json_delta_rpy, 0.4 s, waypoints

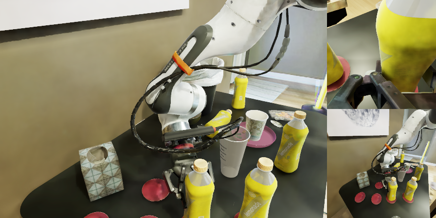R 417 255 94, -70 49 -52, 57 82 1, 60. Camera 219 573 564, 61 -65 -46, -75 -66 -5

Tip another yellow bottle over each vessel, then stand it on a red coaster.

{"arm": {"position": {"x": 1.4, "y": 1.1, "z": -3.0}, "rotation": {"roll": -1.0, "pitch": 1.1, "yaw": -1.0}, "grip": 0.24}}
